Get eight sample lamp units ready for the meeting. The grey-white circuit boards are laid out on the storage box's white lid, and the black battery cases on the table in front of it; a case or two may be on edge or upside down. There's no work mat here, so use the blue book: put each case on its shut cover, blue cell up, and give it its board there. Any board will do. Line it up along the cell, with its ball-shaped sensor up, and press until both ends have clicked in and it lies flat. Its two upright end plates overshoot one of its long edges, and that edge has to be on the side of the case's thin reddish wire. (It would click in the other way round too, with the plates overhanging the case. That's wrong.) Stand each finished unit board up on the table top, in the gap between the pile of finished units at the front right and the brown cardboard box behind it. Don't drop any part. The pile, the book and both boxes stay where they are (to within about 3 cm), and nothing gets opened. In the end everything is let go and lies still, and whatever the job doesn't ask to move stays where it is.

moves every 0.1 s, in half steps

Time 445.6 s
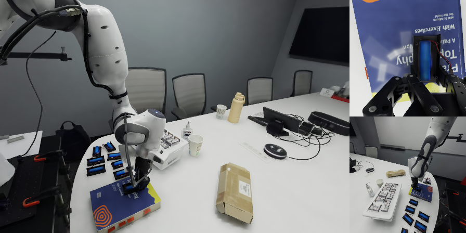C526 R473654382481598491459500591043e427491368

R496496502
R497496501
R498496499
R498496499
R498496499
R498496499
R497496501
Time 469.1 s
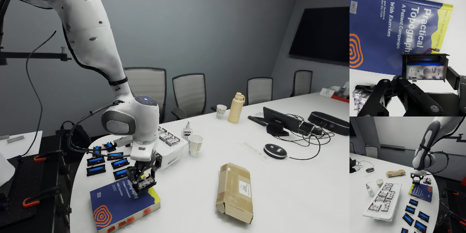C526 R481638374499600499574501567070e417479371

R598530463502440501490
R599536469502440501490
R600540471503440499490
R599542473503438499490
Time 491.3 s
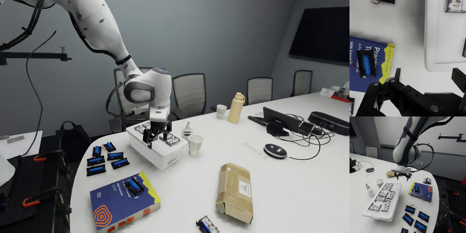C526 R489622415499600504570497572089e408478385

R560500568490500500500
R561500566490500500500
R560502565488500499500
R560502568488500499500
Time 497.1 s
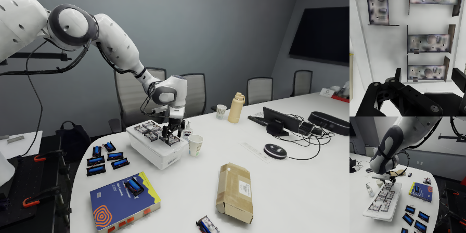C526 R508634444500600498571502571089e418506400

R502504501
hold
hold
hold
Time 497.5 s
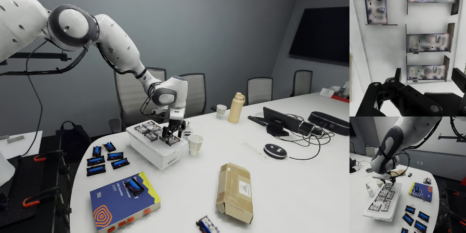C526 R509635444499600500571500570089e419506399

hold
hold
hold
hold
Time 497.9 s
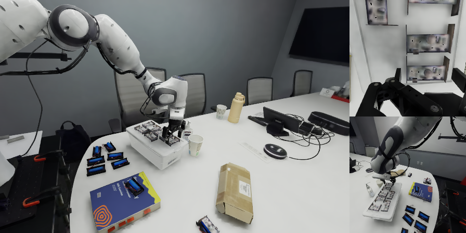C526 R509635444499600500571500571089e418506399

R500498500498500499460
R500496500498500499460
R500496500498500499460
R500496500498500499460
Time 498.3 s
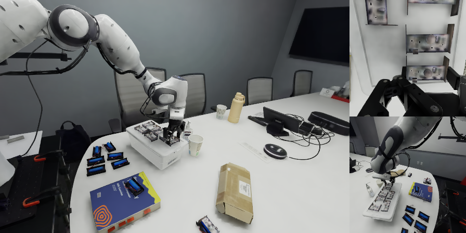C526 R509635444499600500571500571070e418506399

R498472499497498501460
R498448496497498501460
R486430478497484501460
R474420456497472501490
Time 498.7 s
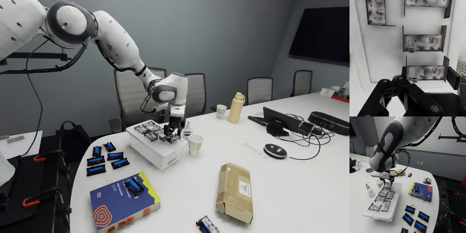C526 R509630445501600502568498573070e417503398

R455434431496460502490
R445450414496452502490
R439472405494446501490
R437486404496444502490
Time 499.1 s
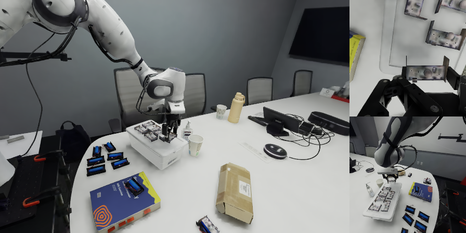C526 R504624435500600500550500587070e414493394

R437494408497442501490
R438498414497442501490
R440496415500442500490
R441496416500440500490
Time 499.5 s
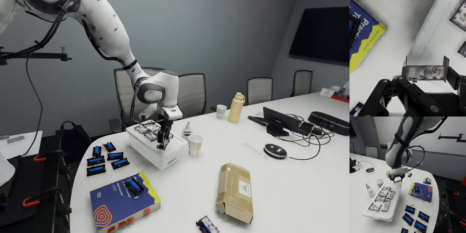C526 R496626423499600500523501597070e413486388

R443494417500440500490
R444494416500440500490
R446494417500442500490
R447494418500442500490
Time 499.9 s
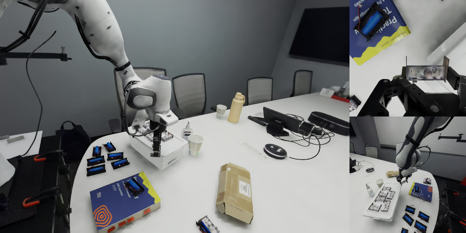C526 R489628412499600499498501600070e413481383

R449494419501442498490
R451494420501442498490
R451494423501442498490
R451496423499440497490
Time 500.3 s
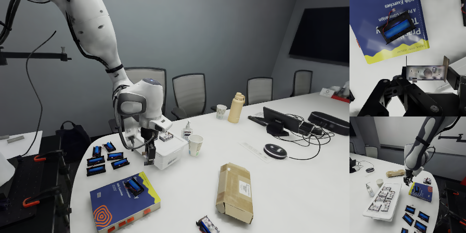C526 R480630399498600499466500594070e412476375

R454500422501440498490
R454504422501442498490
R459516428501446498490
R468520437501452498490
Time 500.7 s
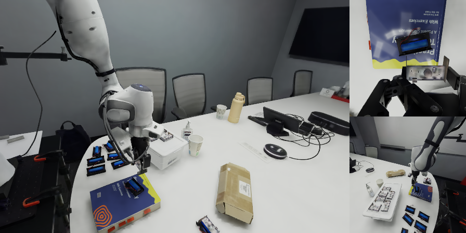C526 R473633388498600499441500581070e413474369

R477520453501462498490
R489524470501472498490
R499528484499482497490
R506530492499488497490
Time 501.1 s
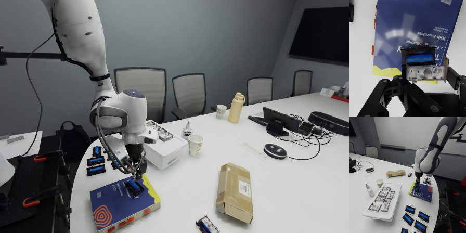C526 R469636383498600499432500573070e414474366

R509534497499490497490
R512532496501492498490
R513530495501494498490
R515524496
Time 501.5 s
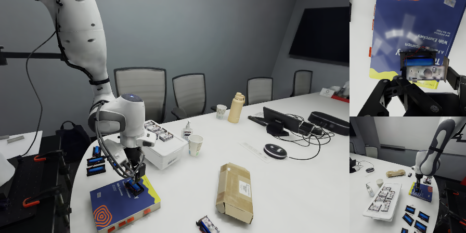C526 R467640382498600499429500571070e416477367

R519524496
R520524499
R521522502
R522520503
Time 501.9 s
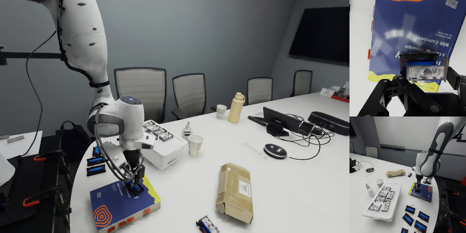C526 R467642381498600499429500570070e418478367

R525514503
R525512503
R525510503
R525510503
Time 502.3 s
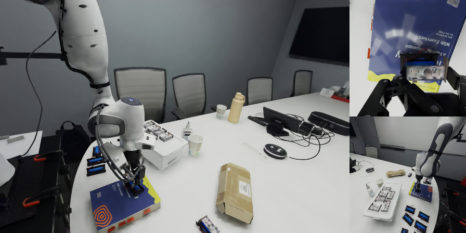C526 R468642382499600499428500570070e418479367

R521508502
R514508500
R506506502
hold
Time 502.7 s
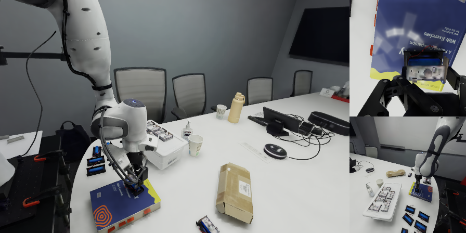C526 R470644382499600499428500569070e420480366

hold
R497496501
R497496501
R498496499
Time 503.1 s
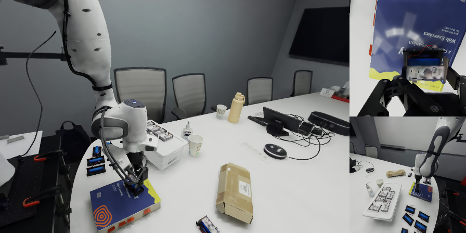C526 R470644382499600499428500569070e420480366

R498496499
R498496499
R498496499
R498496499
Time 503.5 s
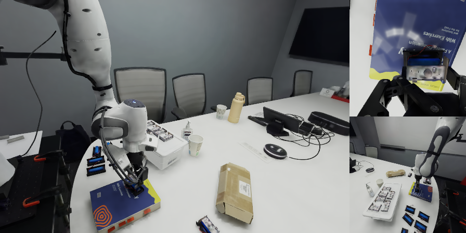C526 R470644382499600499428500570070e420480366

R498496499
R499506502
R501518506500496500490
R501526506
R502534504
R502540504
R505544503
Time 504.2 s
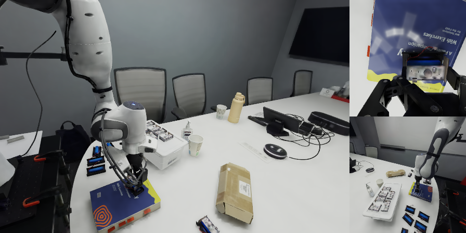C526 R470646382499600499428500569070e422482367

R507546505
R507548505
R507552505
R507558505
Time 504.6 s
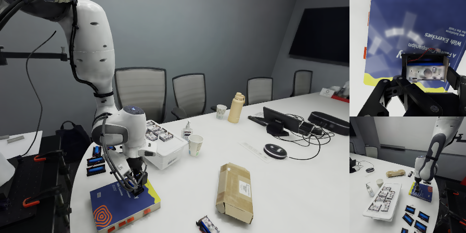C526 R470650382499600499428500569070e424485367

R507550505
R500500500
R500500500
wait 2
R500490500
R499478502
R499470502
R497464501
R493468500
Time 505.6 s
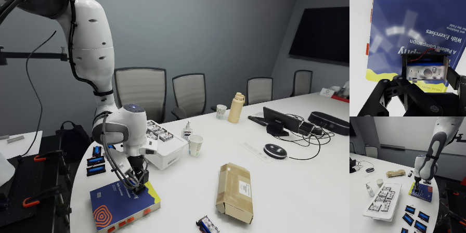C526 R471648383501600500427501569070e423484367

R489474498
R487482498
R487486498
R487490498
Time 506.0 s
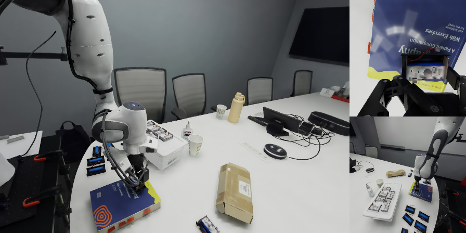C526 R471647383501600500427501569070e422483367

R487490498
R489490498
R493492500
R496494499
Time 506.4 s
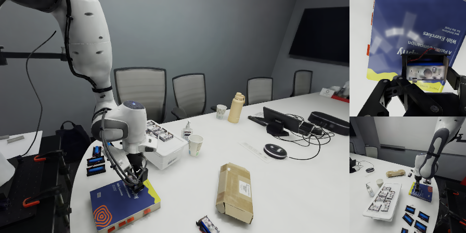C526 R470645382499600499427500569070e421482366

hold
hold
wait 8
R517486497500502500490
R531468494500504500490
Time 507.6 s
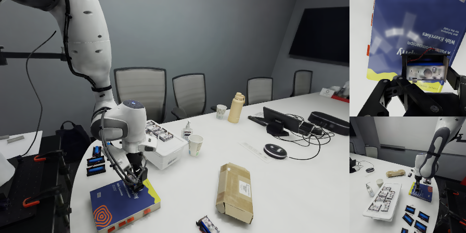C526 R470645382499600499427500569070e421481366

R557466488500506500490
R578468481500510500490
R593482474500512500490
R598496470500512500490
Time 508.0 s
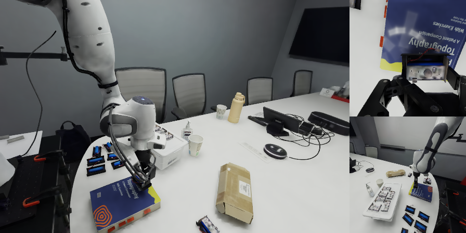C526 R478640381499600499429500571070e420480364

R600510471500512500490
R601524472500512500490
R602534475500510500490
R603538476502510501490
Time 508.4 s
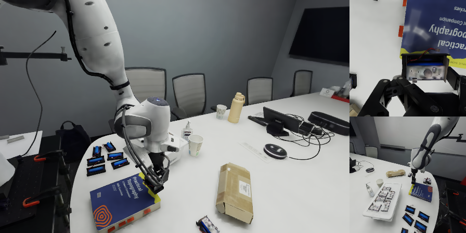C526 R492639377500600499433501575070e424483362

R605540477502510501490
R605538477502510501490
R607538479502510501490
R605538477502510501490
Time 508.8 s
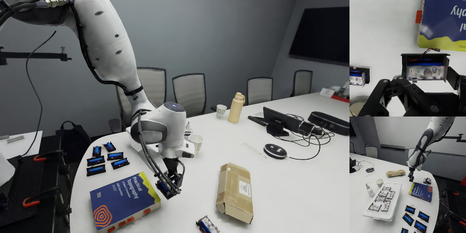C526 R506641374500600499437501578070e429490360

R606540476502510501490
R606542476502510501490
R605548477502510501490
R604554479502510501490
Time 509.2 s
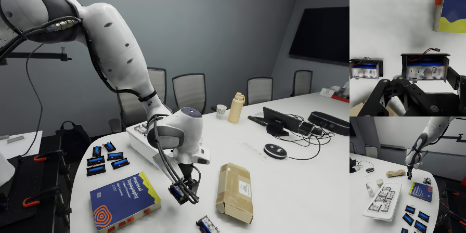C526 R519644370500600499441501581070e434499359

R596564483502510501490
R585570486502508501490
R573572489500506500490
R552560492
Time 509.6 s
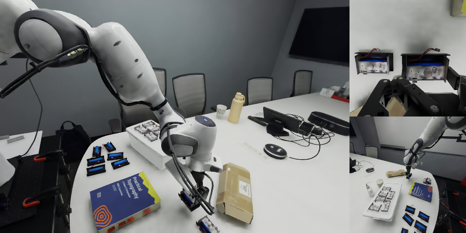C526 R529649368499600499443501582070e438510359

R538556494
R527552496
R521548497
R518546495
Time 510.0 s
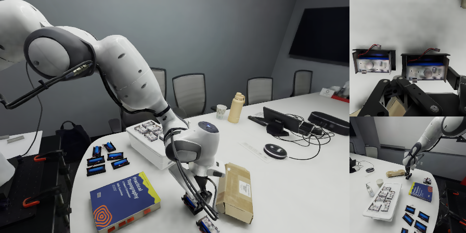C526 R532654368499600499443501582070e440517359

R516544494
R512536493
R506534495
R500532493
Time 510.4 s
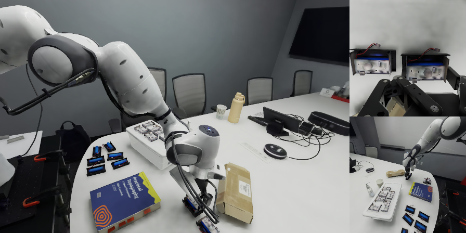C526 R533657368499600499443501582070e440520359

R497534493
R497530493
R499526494
R503522495503506499490
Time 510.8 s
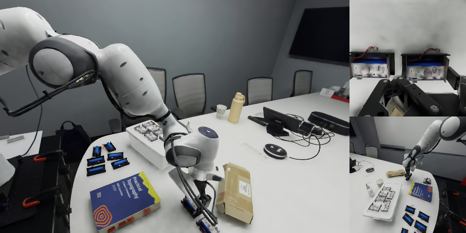C526 R532659368499600498443500582070e441521359

R505520493501506498490
R506518495
R506520495
R505518496
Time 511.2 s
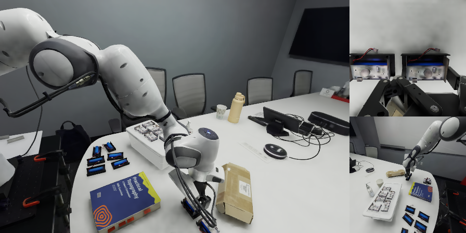C526 R532660368498600499444500583070e441521359

R505514496
R506508499
R504502501
hold
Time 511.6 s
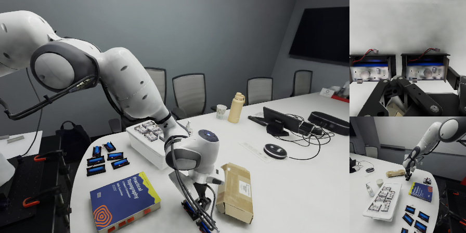C526 R533661367499600499445500584070e441523359

hold
hold
R500502500500500500514
R500502500500500500511
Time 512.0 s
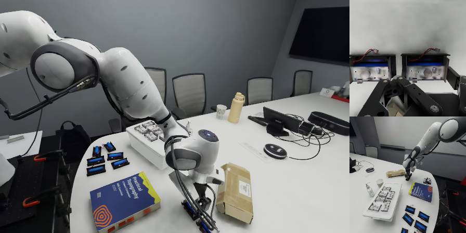C526 R533661367499600499445500584073e441523359

R500502500500500500511
R499500502500500500505
R496474502
R493446503
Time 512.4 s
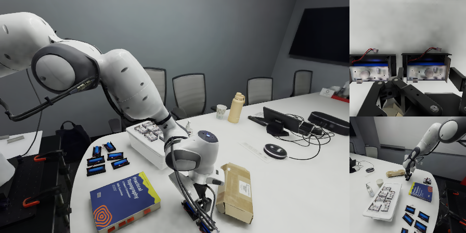C526 R533661368500600499445501584081e441523359

R477426509
R457410514
R425414521
R400424526499502504500
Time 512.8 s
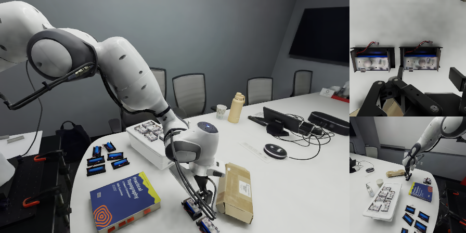C526 R532653370501600499445501584081e439516360

R380442530
R372456531499504504500
R368466530499504504479
R369470529499504504479
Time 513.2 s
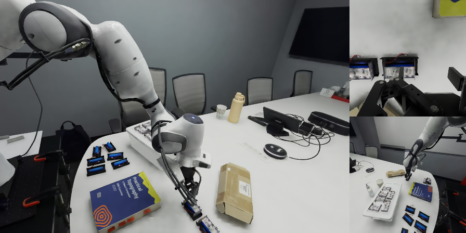C526 R520651376501600499447501585074e436505364

R371470528499502504482
R373468529501502503491
R376468529
R376468532
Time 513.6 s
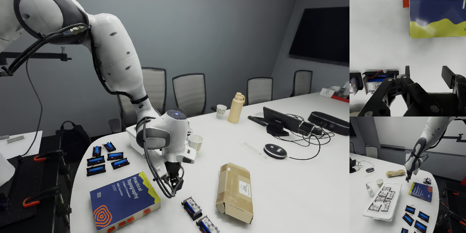C526 R506651381501600499448501586060e432498367

R376468532501502503500
R378468533
R378468533
R378468533501502503500
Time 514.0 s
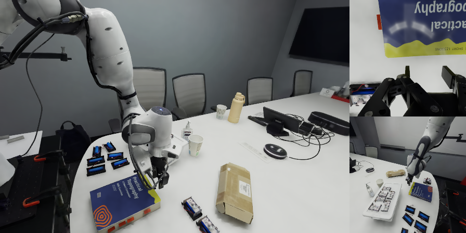C526 R492651386501600499449501586060e428493371

R379468531
R381468532
R383470533501502503500
R383470533
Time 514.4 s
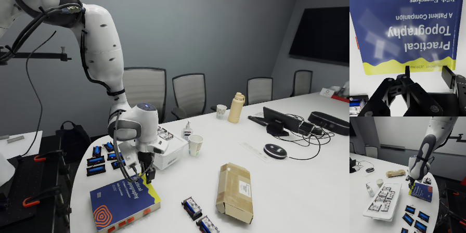C526 R480650391501600499451501587060e424489374

R383470533
R384470535501502503500
R384470535
R383470536
